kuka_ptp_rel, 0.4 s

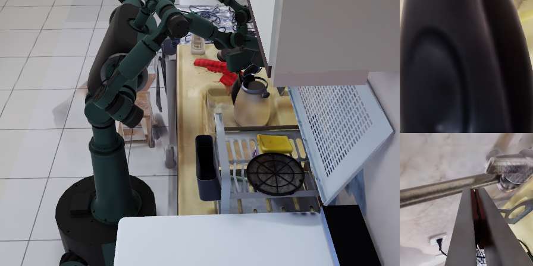R joints 73 103 108 78 141 10 -59, 797 -56 296, 77 46 -45, -39 -23 -89, 0. L joints -66 93 53 -72 20 -50 32, 666 51 84, 10 -25 -96, 93 38 0, 52. Base. Head 20 49. Camera 368 -1680 1270, 4 76 -64, 100 -6 0

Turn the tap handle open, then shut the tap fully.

R: PTP_REL {A1 -2.67, A2 -0.74, A3 0.29, A4 -2.90, A5 -1.35, A6 -0.80, A7 -0.25}
L: PTP_REL {A1 2.27, A2 1.85, A3 0.62, A4 4.01, A5 -0.63, A6 -2.22, A7 1.23}
L: GRIP(11.4)
